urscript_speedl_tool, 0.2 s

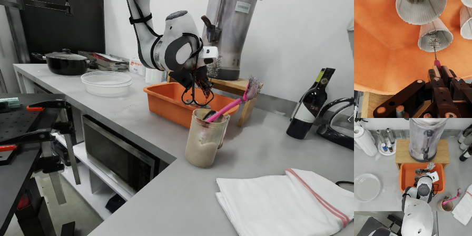R 161 178 692, 51 76 40, -51 -11 85, 8. Camera 299, 6 42 91, 99 -14 0

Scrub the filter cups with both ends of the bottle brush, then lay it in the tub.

speedl(in_tool([0.017, -0.003, 0.017, 0.00, 0.00, 0.00]), a=5)
rq_move(255)
